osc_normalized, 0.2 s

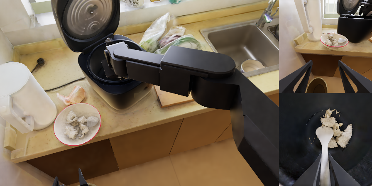R 623 17 156, 29 1 -96, 10 -100 1, 16. L 307 253 89, 97 7 -24, 7 -100 0, 70. Camera 113 71 773, 54 -15 -83, -27 -96 0

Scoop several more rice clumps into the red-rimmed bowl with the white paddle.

[0.001, 0.000, 0.013, 0.006, -0.045, 0.001, 1.00, 0.000, 0.000, 0.000, 0.000, 0.000, 0.000, -0.41]
